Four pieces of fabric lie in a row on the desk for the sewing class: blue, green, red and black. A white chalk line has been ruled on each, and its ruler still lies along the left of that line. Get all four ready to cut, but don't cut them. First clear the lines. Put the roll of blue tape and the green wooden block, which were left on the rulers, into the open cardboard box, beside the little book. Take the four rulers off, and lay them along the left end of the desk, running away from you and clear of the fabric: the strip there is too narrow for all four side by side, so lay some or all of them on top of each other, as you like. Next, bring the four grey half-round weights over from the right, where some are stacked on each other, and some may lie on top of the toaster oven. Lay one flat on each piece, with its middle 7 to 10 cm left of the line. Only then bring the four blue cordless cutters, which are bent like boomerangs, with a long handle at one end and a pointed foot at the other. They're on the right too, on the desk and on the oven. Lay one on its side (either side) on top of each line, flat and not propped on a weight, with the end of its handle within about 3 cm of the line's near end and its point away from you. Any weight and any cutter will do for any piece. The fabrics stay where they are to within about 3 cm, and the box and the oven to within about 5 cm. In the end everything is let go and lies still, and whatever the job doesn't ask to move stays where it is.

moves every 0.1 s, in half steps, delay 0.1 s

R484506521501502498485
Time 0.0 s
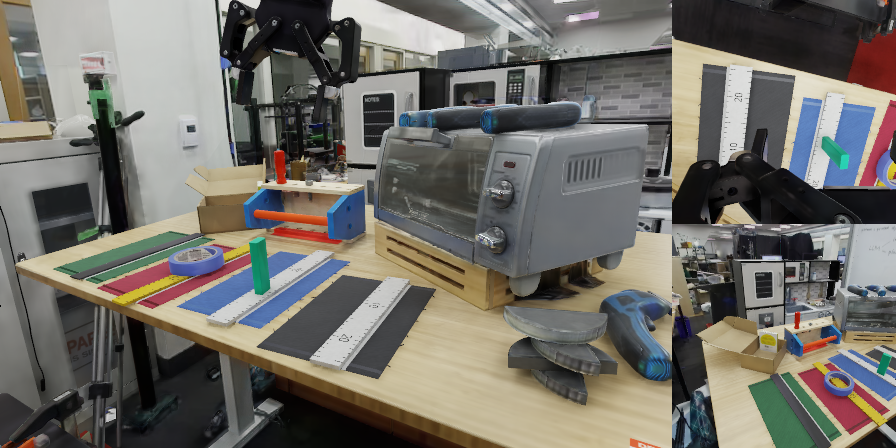C516 R483508372475597501408476531084e413421292

R469512542500504496485
R456522563500506496474
R448530574501506494484
R447538576502508492473
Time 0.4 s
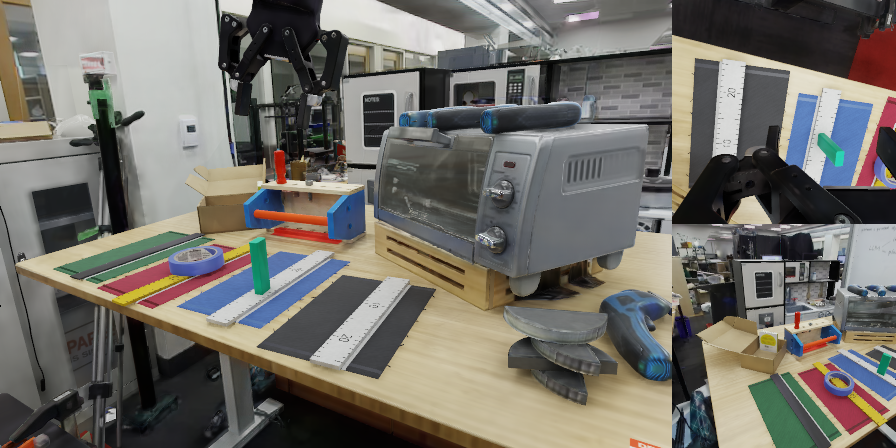C516 R479509377477597501408478532065e413421292

R448542574504510493481
R447542571504512493490
R448540570504512493500
R448538570504512493500
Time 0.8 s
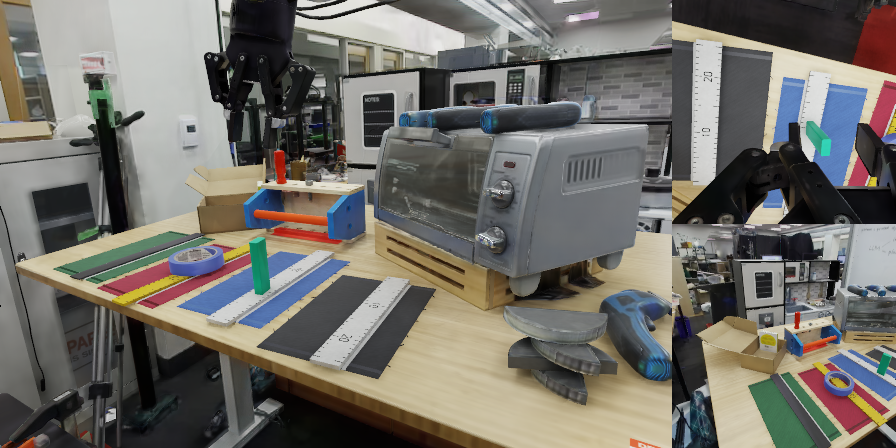C516 R472515388480598502408481534041e413421295

R448538570504512493500
R449540572504512493500
R449540572502514492500
R449540572503514490500
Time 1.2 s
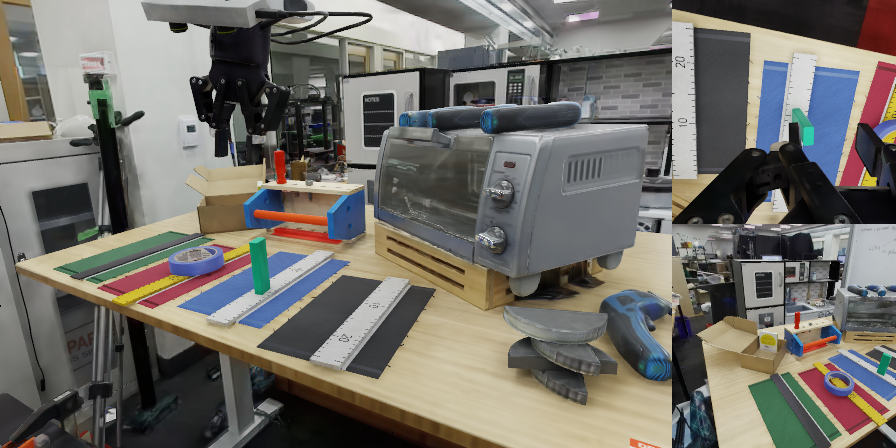C516 R464521398485599504409484538041e413420298

R447540571505514491500
R447540571505514491500
R448540570506514492500
R449540571507514490500
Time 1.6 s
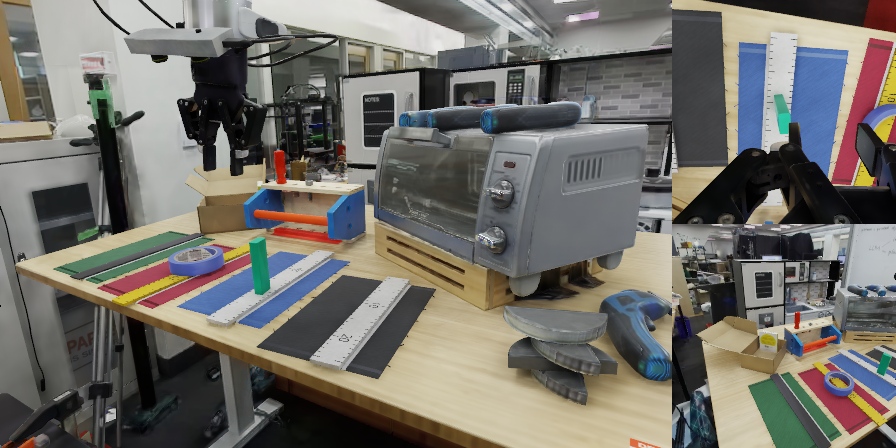C516 R456527408490599505410489542041e414420303

R449540571510514489500
R449542571510516489500
R449542571511516488500
R452542570511514488500
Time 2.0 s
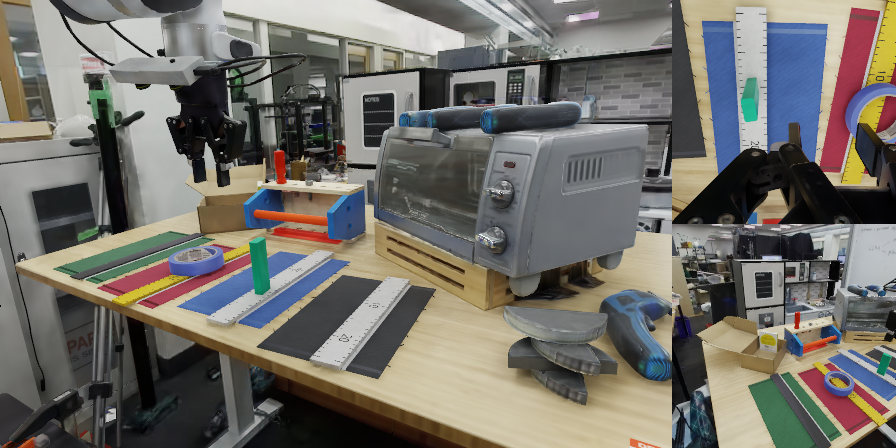C516 R448532419496599510412491547041e414420309

R455542569512514486500
R456542567513514484500
R456544567513512484500
R454544566513512484500
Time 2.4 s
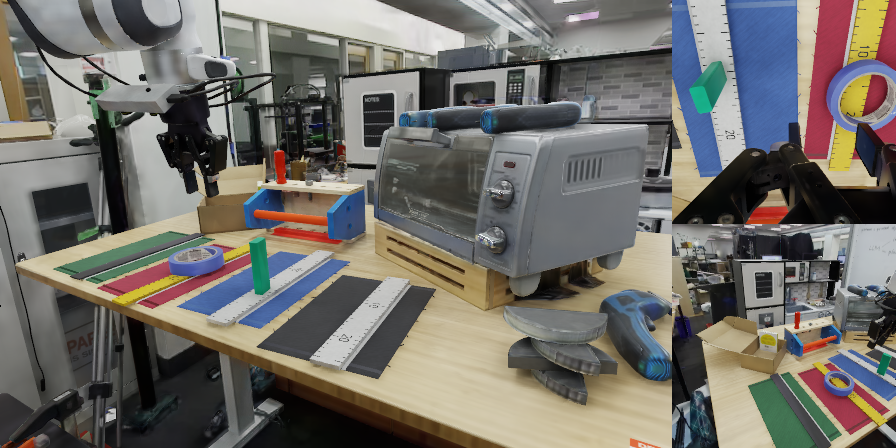C516 R441538429503599516415494552041e415420316

R453546568515512485500
R453548568515512485500
R452548570516512486500
R454550571515512488500
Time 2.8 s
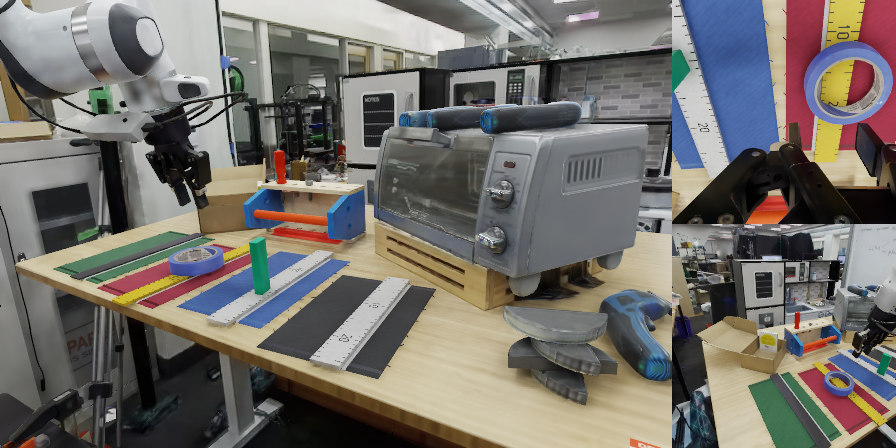C516 R434544437512597522417498556041e416421323

R453550572515512488500
R468536558511508492500
R469534554510508494500
R471532550509508496500
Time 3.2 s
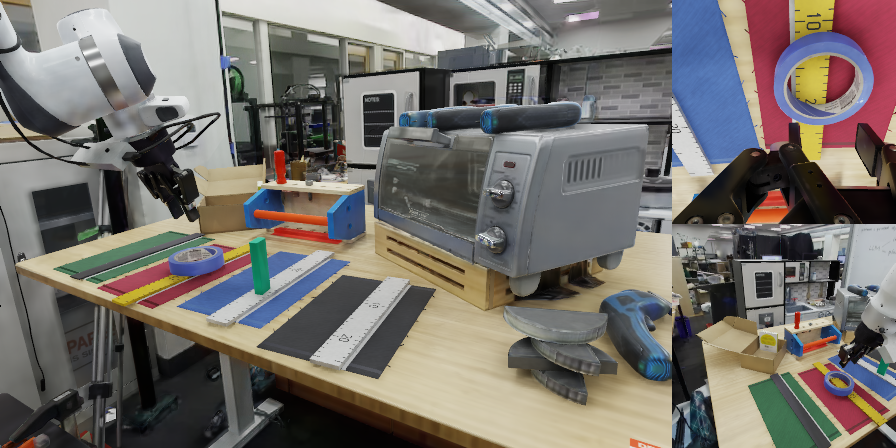C516 R427553445521594527420500559041e418424334

R472530549510506494500
R480522539506504497500
R484522535506504497500
R492520532506504497500
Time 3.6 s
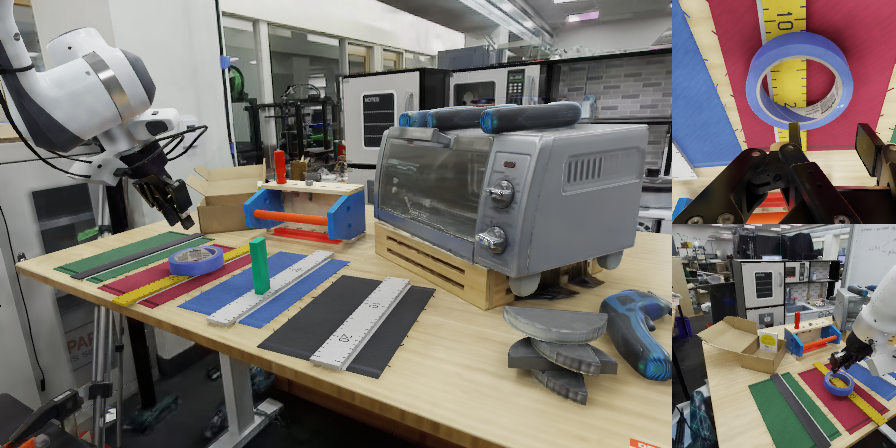C516 R422557449523593530421500561041e419426340

R494518529506504497500
R493518526504504497500
R494516524504504497500
R495514522504504497500
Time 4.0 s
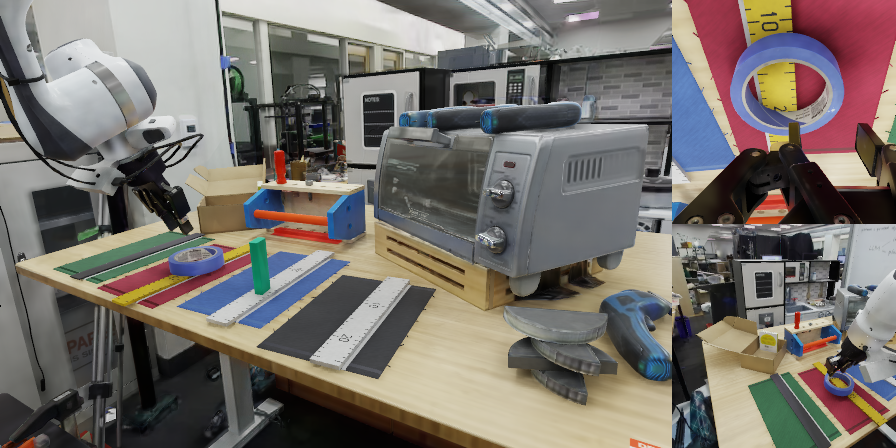C516 R421560452525592531422500562041e420428344

R498514521505504496500
R498512521505502496500
R500508518
R502502514
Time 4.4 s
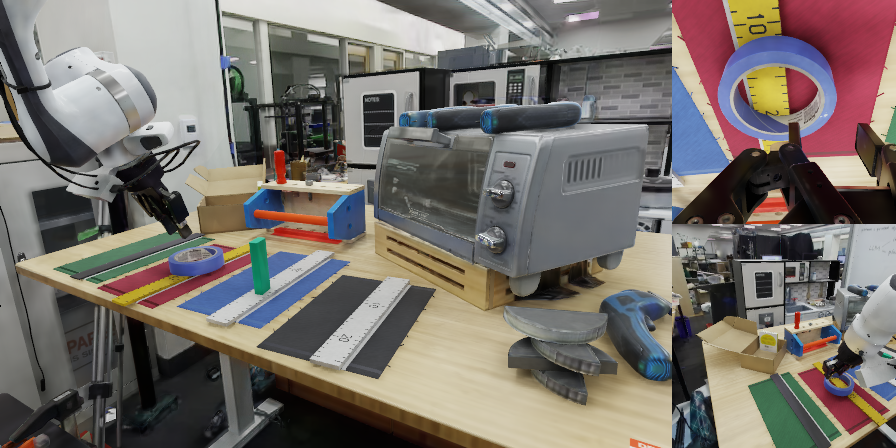C516 R419562453526591532422500563041e420429347

R504500514
R505496512
R506496510
R504498509
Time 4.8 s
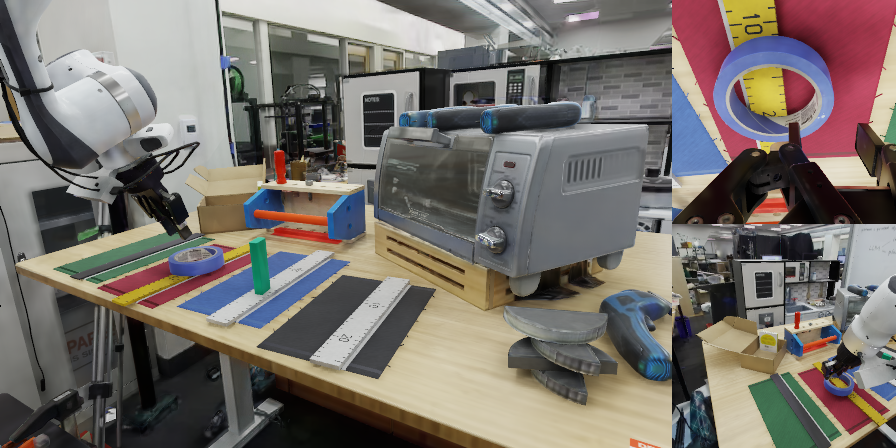C516 R419563454526591532422500563041e420430347

R503498508
R502500505
hold
hold
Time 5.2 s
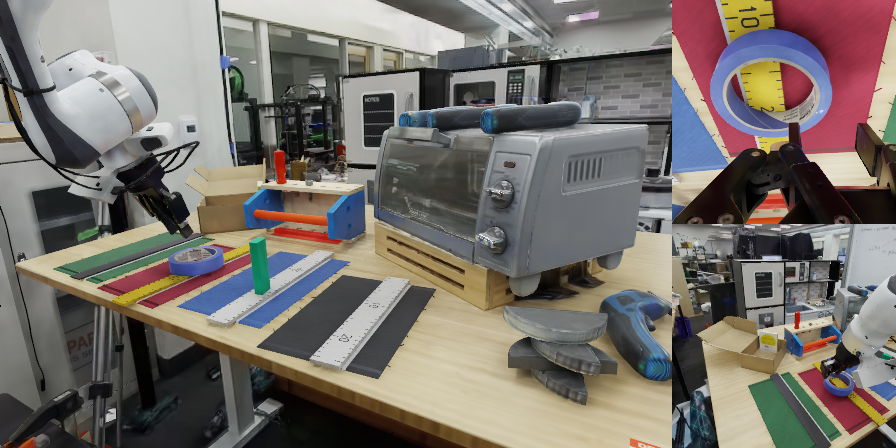C516 R420562455527591533422500563041e420430348

hold
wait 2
R504518502502512496500
R506532505503522495500
R503542506505526496500
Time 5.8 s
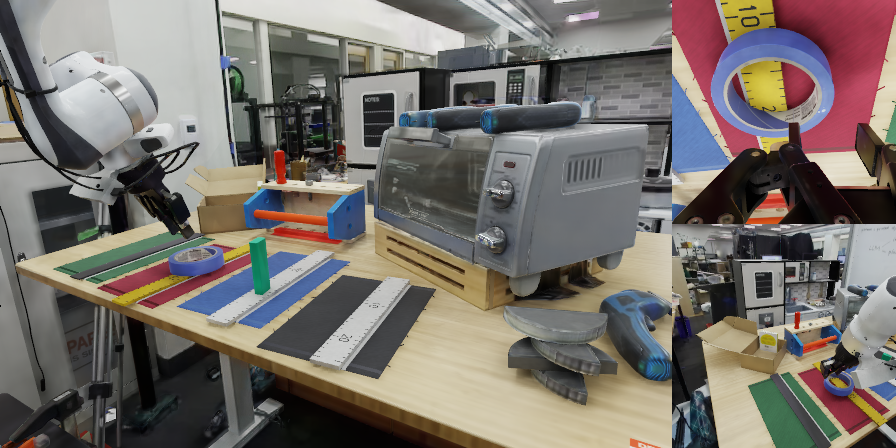C516 R420563455529590533424500565041e420430349

R500536509504520497500
R500532509503512499500
R501526507500506500500
R503524504
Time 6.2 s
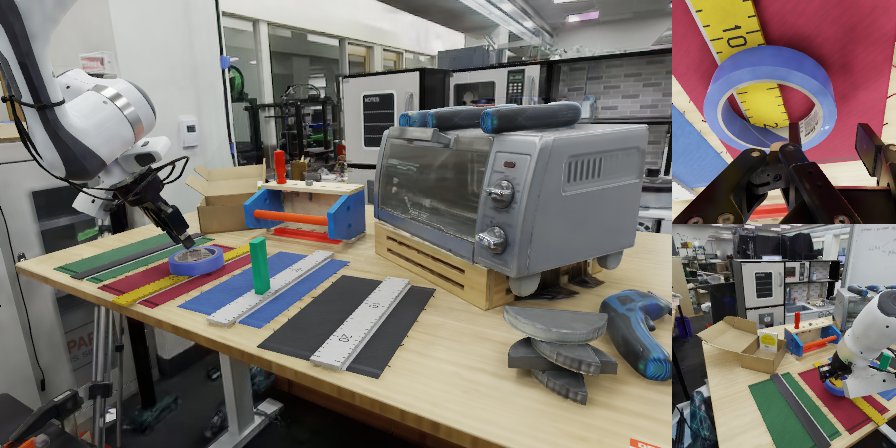C516 R420569455533589531431500572041e419433353

R501522503
R501522503
R499518502
R497516501
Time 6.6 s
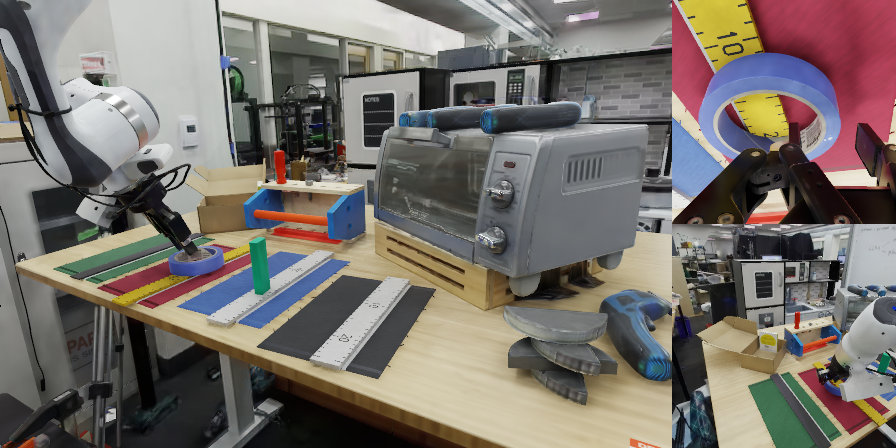C516 R421572456534589531432501573041e419435355

R497514501
R497510501
R496506500
R496504500
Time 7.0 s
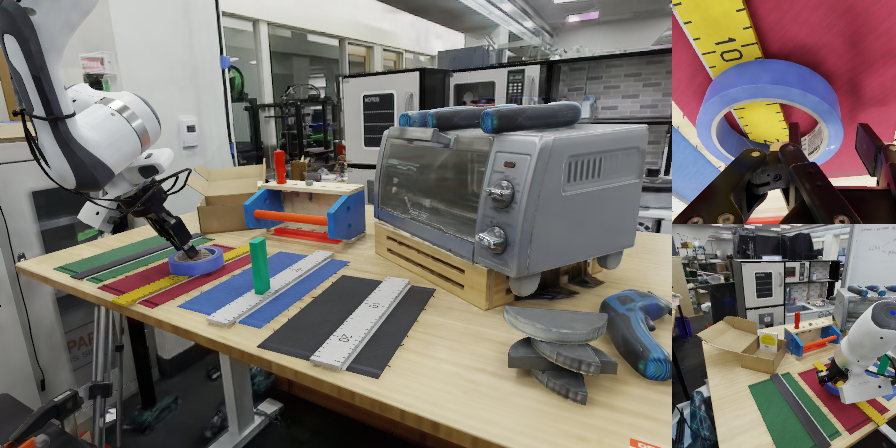C516 R421574456534589530432501573041e419435357

R496502500
R496502500
R496502500
R496502500
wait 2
R497500501501500503460
R497500501501500503460
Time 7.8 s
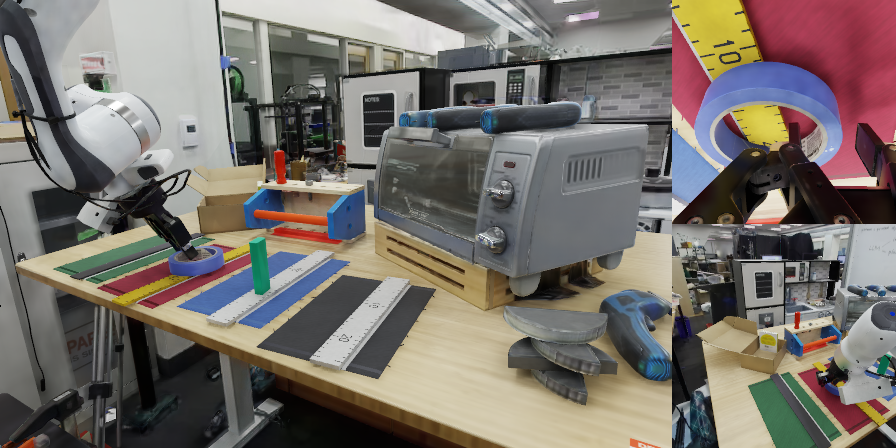C516 R421574456534589530432501573040e419436357

R500500500501500503462
R500500500500500500471
R501500498500500500481
R499500497500500500485
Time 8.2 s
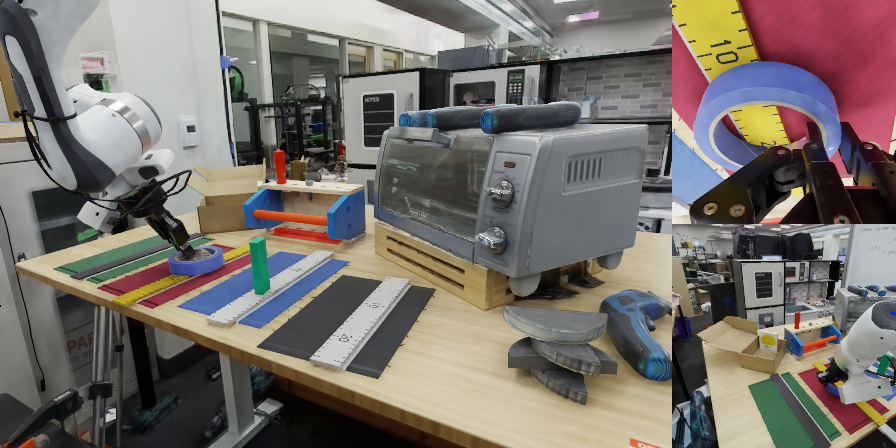C516 R421574456533589531432500573015e419436357

R499500497500500500485
R499500497500500500485
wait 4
R499486497
R499470497
R499444502499500502490
R499418506500500504490
R498404521497498505490
R499402531497498505490
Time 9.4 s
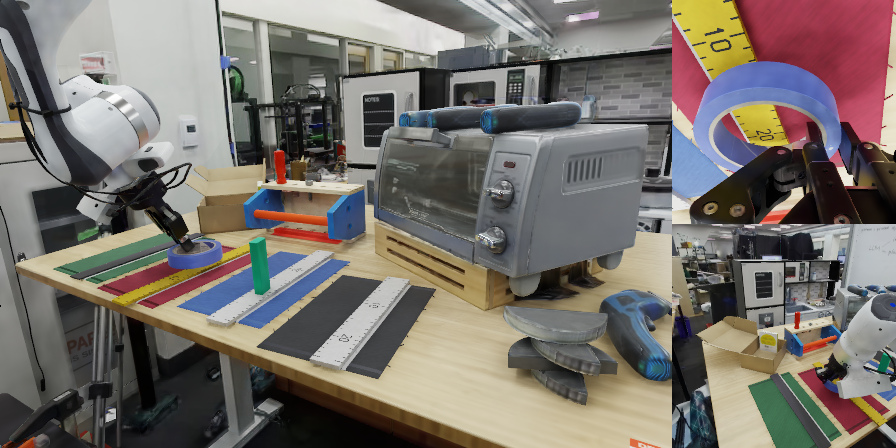C516 R420571457532589531433499574015e419435355

R502420548495498506490
R503440563495498506490
R501460575495496506490
R499472583495496506490
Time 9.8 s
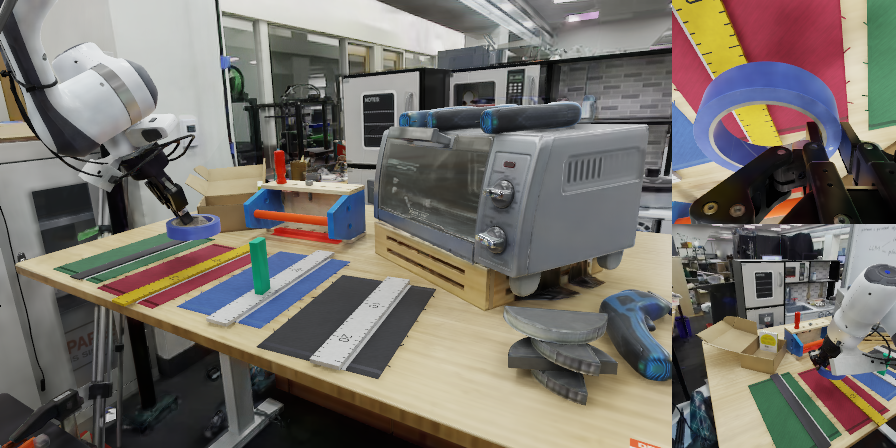C516 R419557465528590533433494574015e419432352

R497484588494496508490
R494488594494498508490
R492488597494498508490
R491488599495498506490
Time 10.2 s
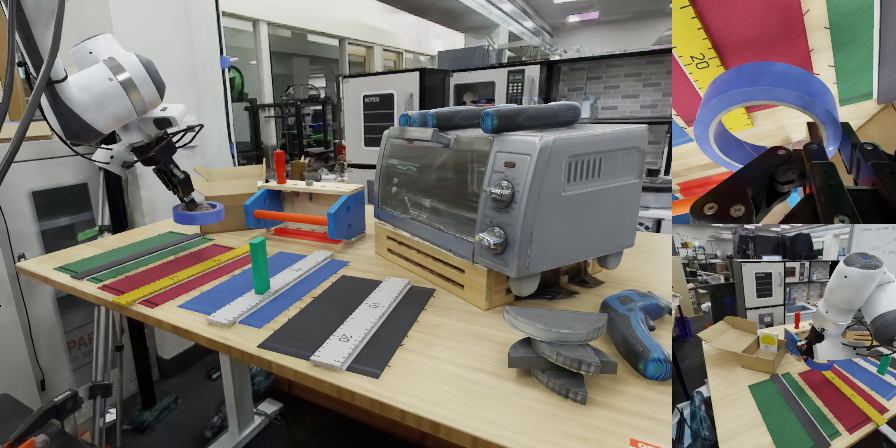C516 R418553477525591534433491574015e420436357

R491486599496496507490
R493486600496496507490
R495486599498496508490
R495486599499498506490
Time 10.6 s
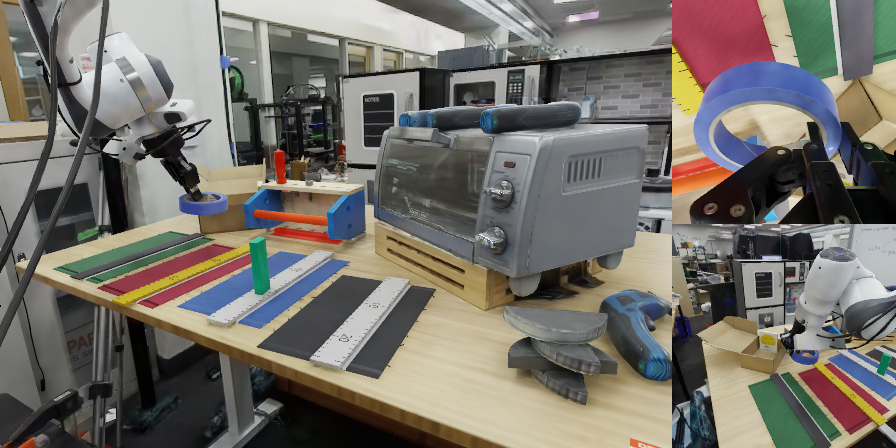C516 R417551489522591535433488573015e421441363

R498486598500498504490
R500486599500498504490
R502488600500498504490
R502490600501498503490
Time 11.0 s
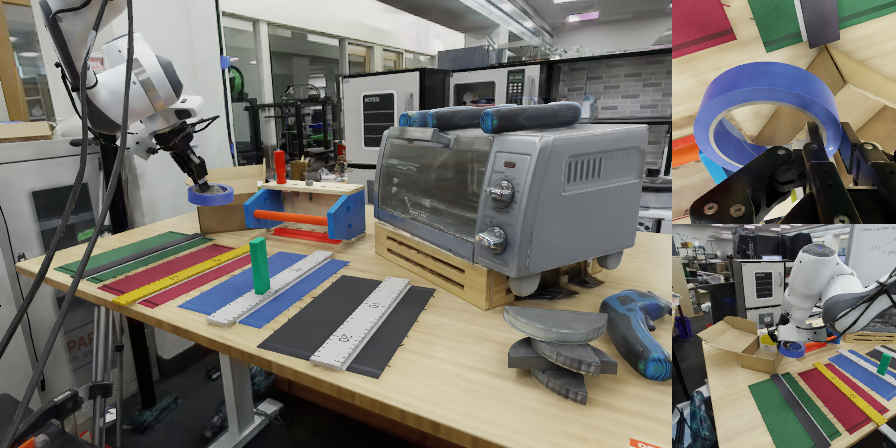C516 R418549504521590538433484573015e422449371

R505494602501498503490
R508498601502498501490
R506500575
R508502570500498500490
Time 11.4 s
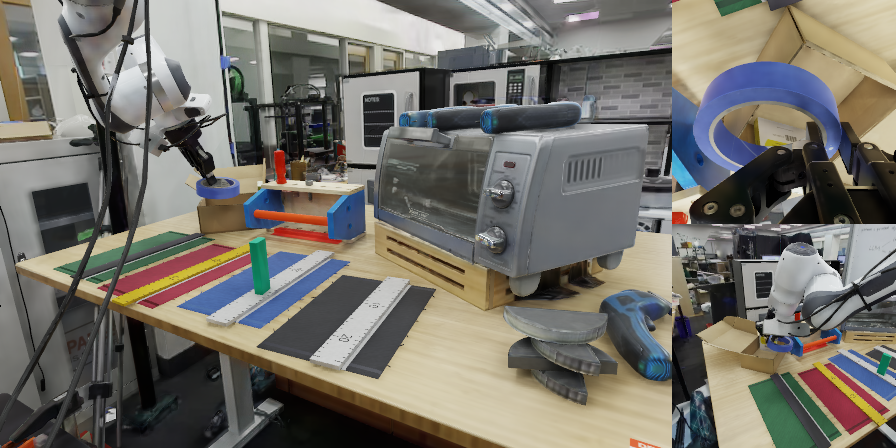C516 R419547517521588542434481573015e422458377

R510500564
R510496562500498500490
R508496549
R507500542
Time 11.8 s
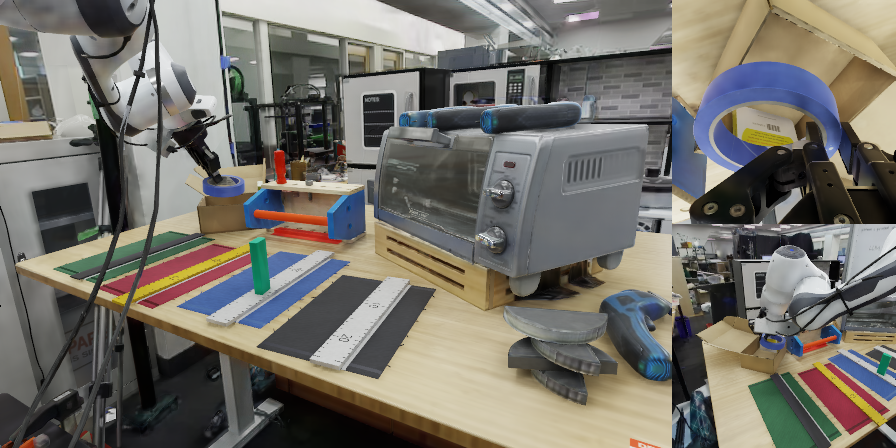C516 R420548526521587544434480572015e421467382

R506504535
R506504532
R506504528497498501490
R507504526
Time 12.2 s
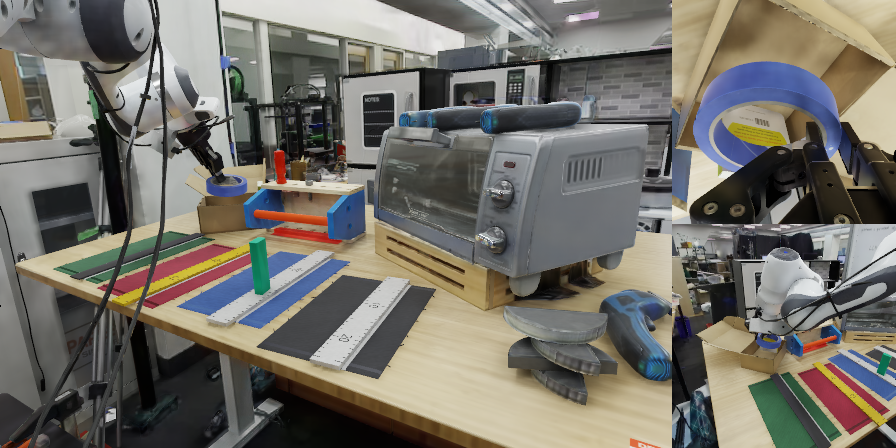C516 R421549531521587545434479572015e420473385

R508502524
R509502523
R506500519
R504500514
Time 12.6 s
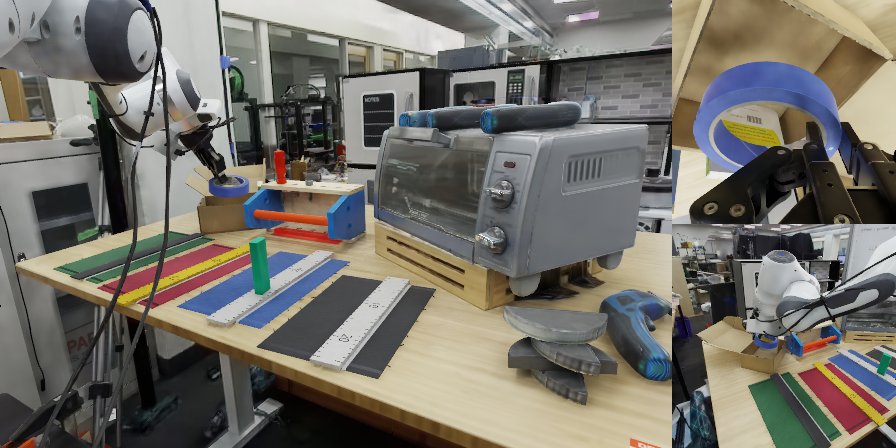C516 R421550534522586545434479572015e419478387

R503498506
R504498502
R504496500
R505496498
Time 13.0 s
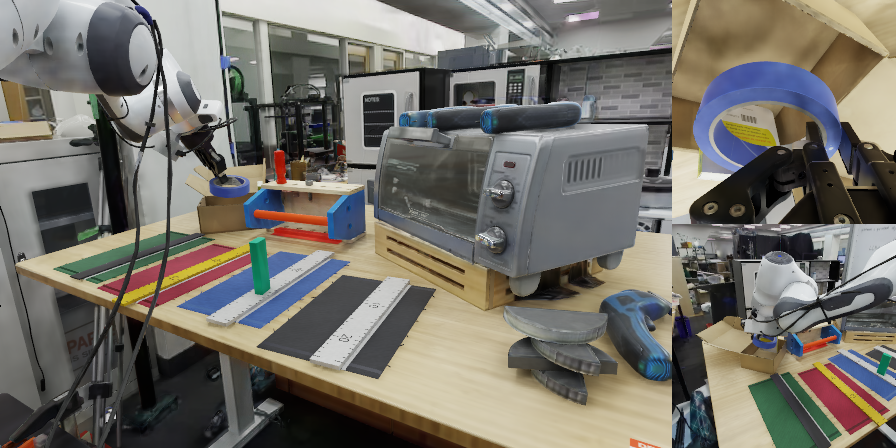C516 R421550535522586546434478572015e418482388

R505496498
hold
hold
hold
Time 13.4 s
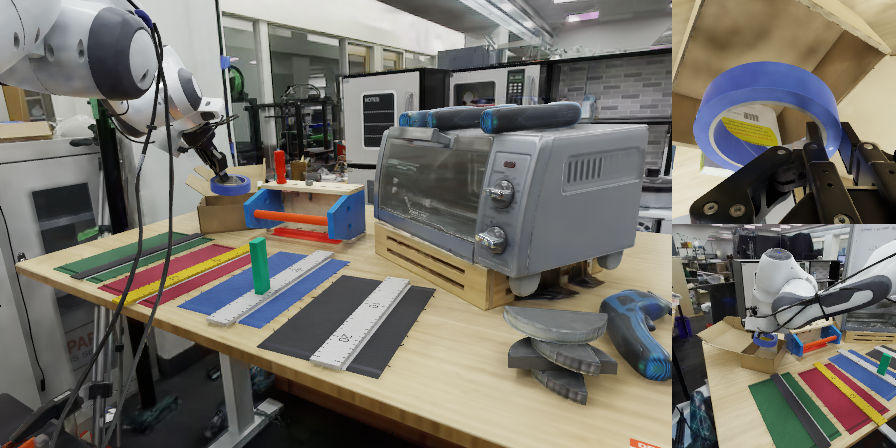C516 R422549535521587544433480572015e418483388

hold
hold
hold
hold
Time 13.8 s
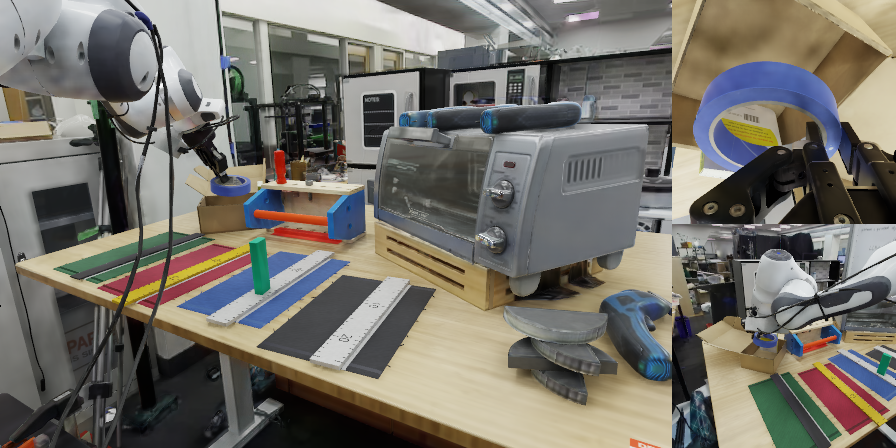C516 R422550535521588544433480572015e418484388

hold
R501524498
R499548497
R499570497
R497576501
R496564503
R497550505506500501490
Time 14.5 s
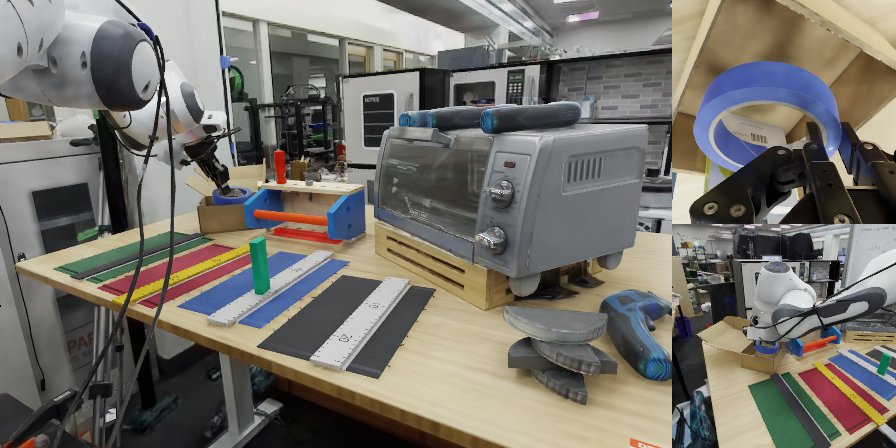C516 R422559534521588542433482572015e418487389

R496536507506502501490
R496528507506502501490
R496524507508502502490
R496520507508504502490
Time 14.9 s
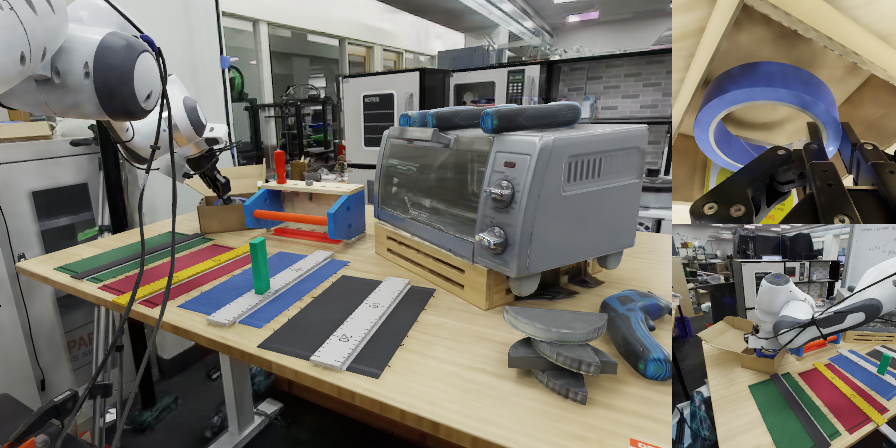C516 R422565534521588542432483571015e418490389

R498520508508504502490
R497522505505504503490
R497522505505504503490
R496516507505504503490
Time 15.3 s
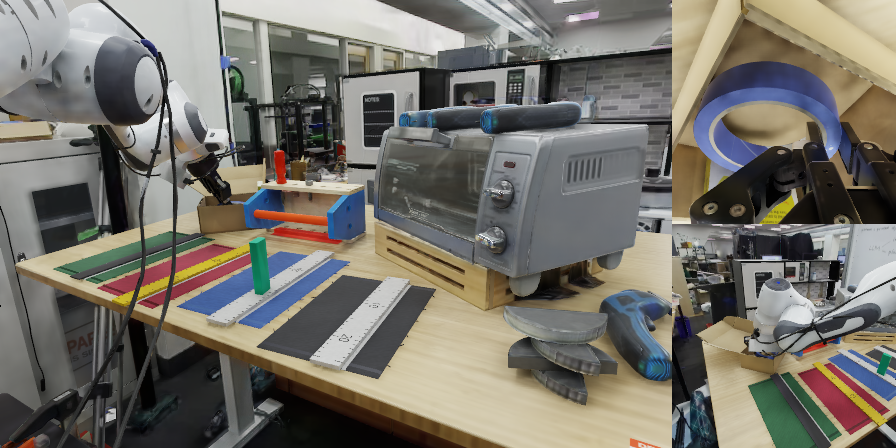C516 R422568534521588542432482571015e418491389

R497508510508504502490
R497504510508504502490
R497500510508504502490
R497500510506504501490
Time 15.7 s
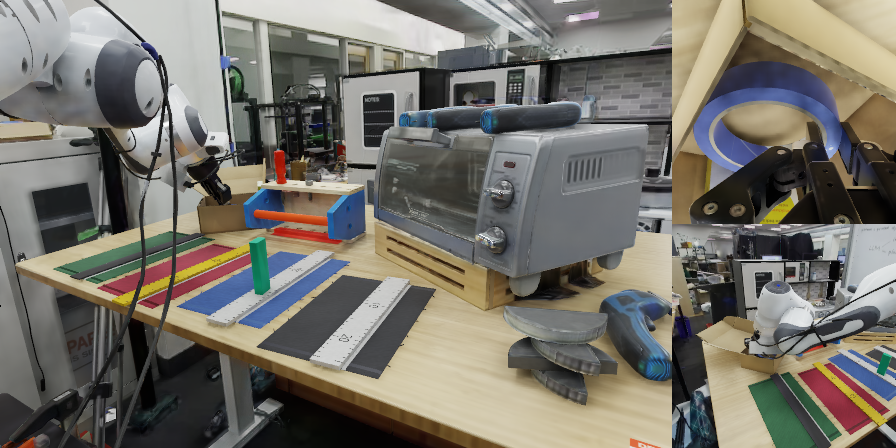C516 R422570534521588542432482571015e418492389

R498500508506504501490
R499502506
R500502504
hold
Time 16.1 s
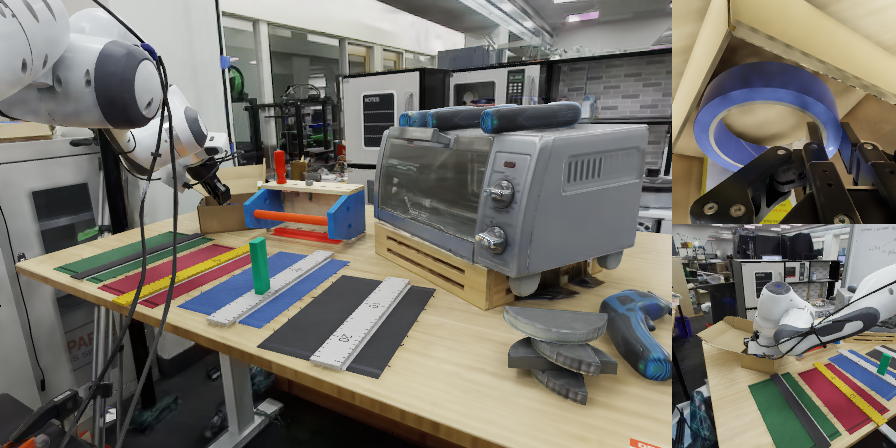C516 R421570534521588544433480572015e417492389

hold
hold
hold
hold
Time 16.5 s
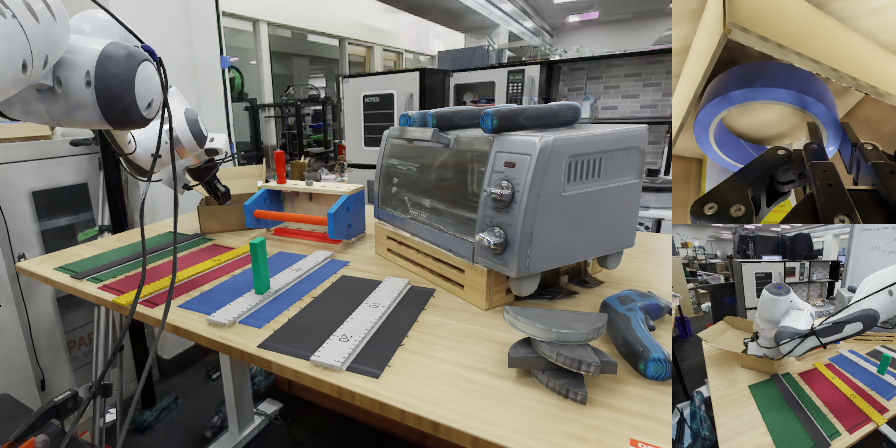C516 R422570535521587544433480572015e417492390

hold
R500500500499498502514
R500500500499498502513
R500500500499498502513
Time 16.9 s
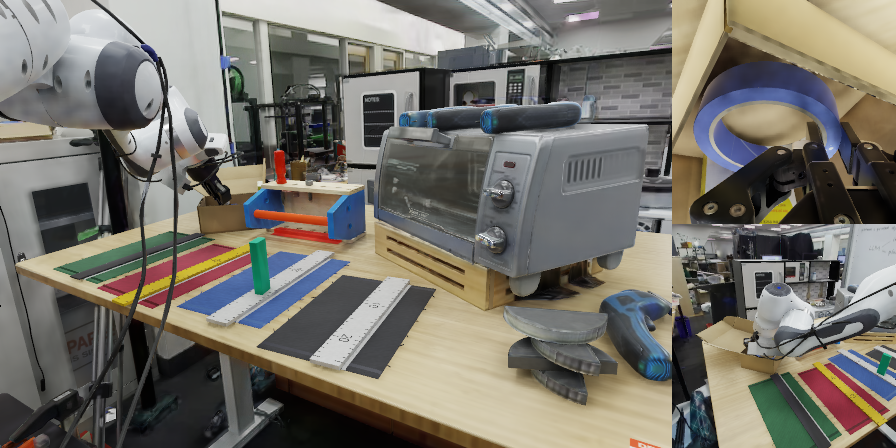C516 R422570535522587544433480572019e417492390

R500500500499498502505
hold
hold
hold
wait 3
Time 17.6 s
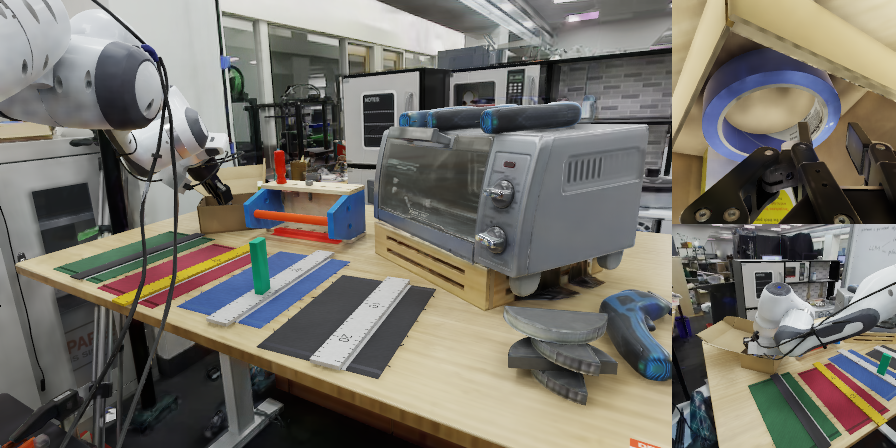C516 R422570535521587544433480572028e418492390

hold
R496474498
R496444498
R497418496
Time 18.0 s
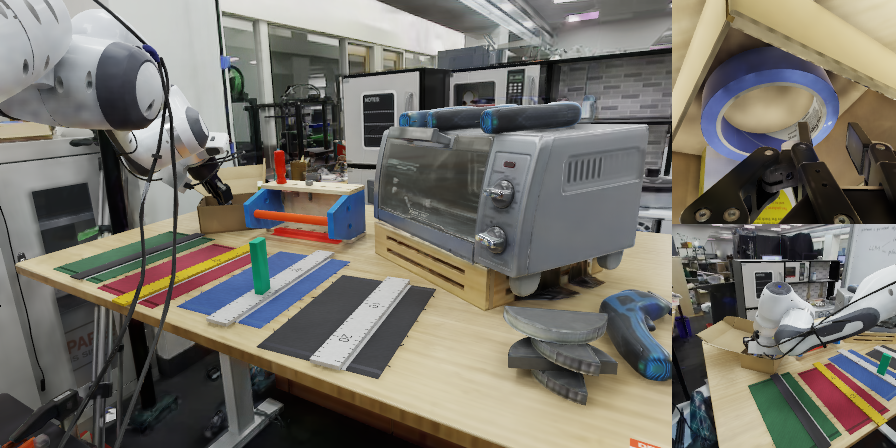C516 R422569535521587545433479571028e418492389

R500402491
R505400473494500499510
R508406459490498497510
R516422434488496498514
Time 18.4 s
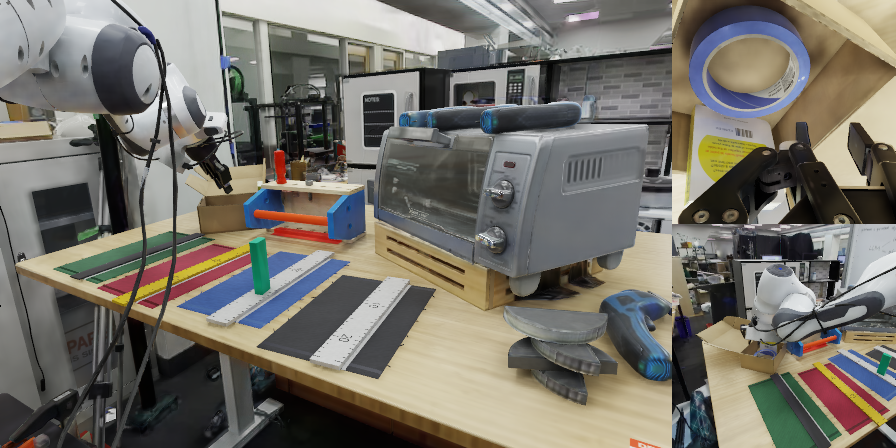C516 R422555537520585548432477570034e418486388

R520436414488494498506
R527454392486494497508
R531464381488494498500
R532478370488492498500
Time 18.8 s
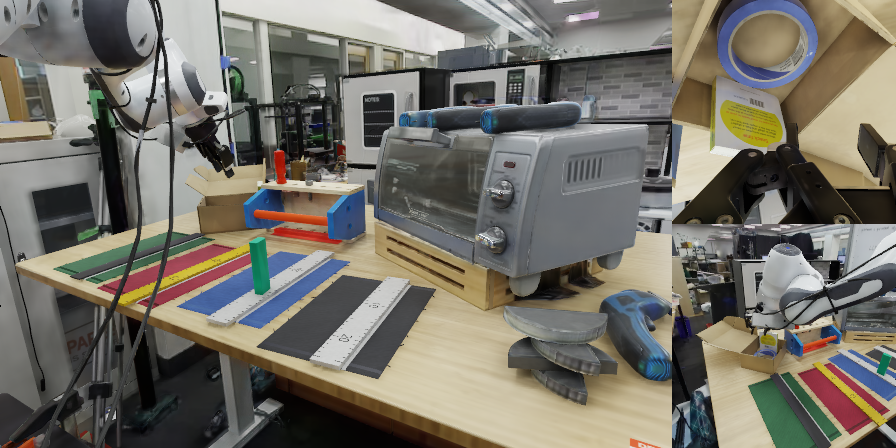C516 R425545532520586546429480568046e421472384

R533488364490492497500
R533496359490492497500
R534500358490492497500
R534502358490492497500
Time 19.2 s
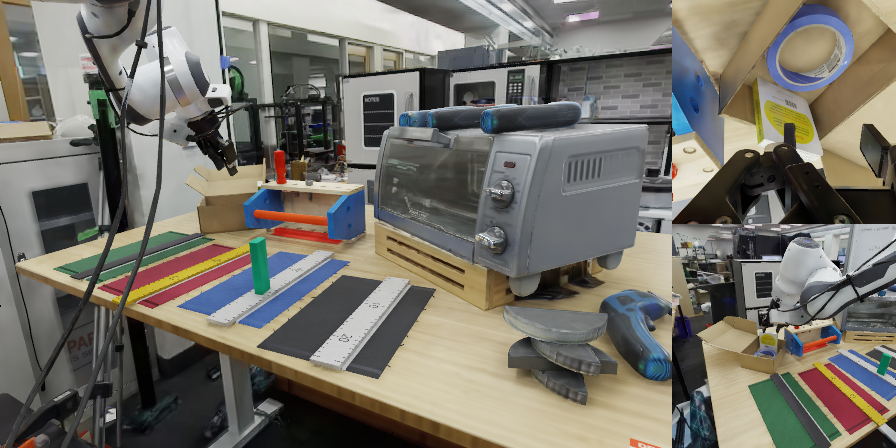C516 R429543520518587545426482565048e425457376

R533502359490492497500
R534500362490492497500
R533500364492490498500
R532500366493490496500
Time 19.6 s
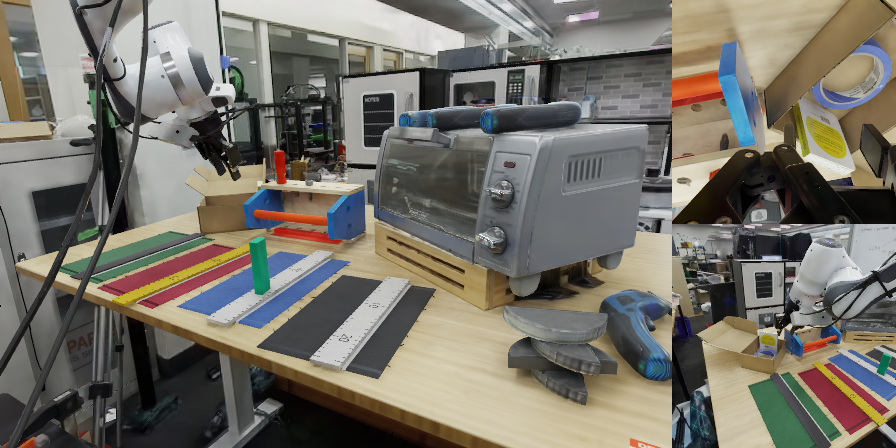C516 R434544505518589543422486561048e427447368

R534500366493492496500
R534500366492492498500
R533498368494492499500
R535496369494492499500
